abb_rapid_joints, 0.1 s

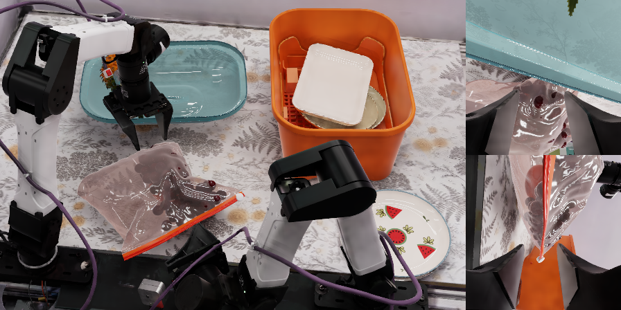R joints 113 106 30 36 71 -54, 51 17 72, 78 59 -22, 14 18 97, 42. L joints -22 109 81 -64 2 -58, 289 154 69, -5 -2 -100, 60 -80 -1, 54. Camera -694 -139 1145, 66 8 -74, 12 -99 0
T_ROB_R: MoveAbsJ [112.9,106.0,30.1,35.7,71.2,-53.7], vmax, fine, tool0;
T_ROB_R: g_MoveTo 41.6;
T_ROB_L: MoveAbsJ [-21.6,109.4,81.5,-64.0,1.8,-57.8], vmax, fine, tool0;
T_ROB_L: g_MoveTo 53.7;

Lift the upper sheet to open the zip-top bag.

T_ROB_R: MoveAbsJ [111.2,103.4,26.3,44.9,71.7,-59.2], vmax, fine, tool0;
T_ROB_R: g_MoveTo 41.9;
T_ROB_L: MoveAbsJ [-21.6,109.4,81.5,-64.0,1.9,-57.8], vmax, fine, tool0;
T_ROB_L: g_MoveTo 52.6;
